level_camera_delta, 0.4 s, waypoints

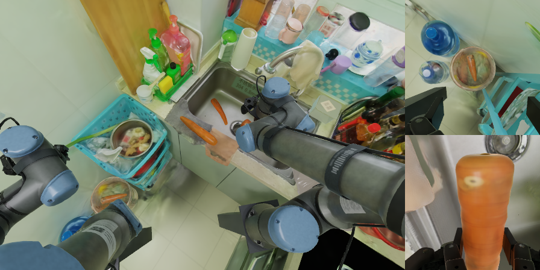R 305 728 331, 15 99 -7, 73 -7 68, 46. L -461 706 145, -26 96 -3, -7 1 100, 88. Camera 759, 7 91 40, 100 -8 0

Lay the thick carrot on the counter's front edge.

R481457386501478501460 L508491506501500502500
